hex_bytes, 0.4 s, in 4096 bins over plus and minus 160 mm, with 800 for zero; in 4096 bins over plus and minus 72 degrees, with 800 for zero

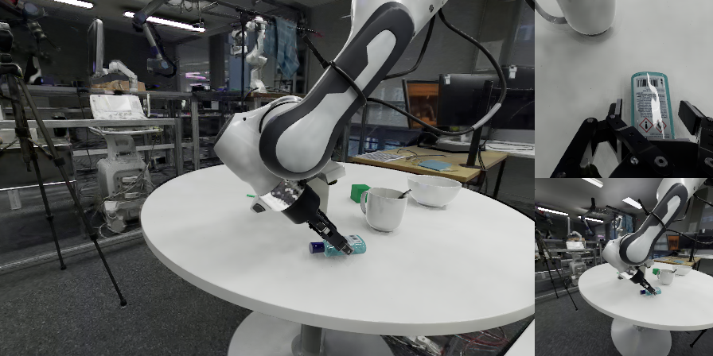R 165 285 531, 70 69 16, 21 1 -98, 72. Camera 307, 1 26 96, 100 -3 0

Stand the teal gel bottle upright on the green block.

8077FE80080080080039D
